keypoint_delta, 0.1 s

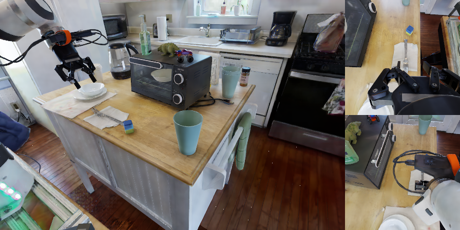R -360 259 659, 45 85 -27, -51 0 -86, 71. Camera 413, -2 54 84, 100 4 0

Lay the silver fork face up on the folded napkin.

R497497501494504496496504505
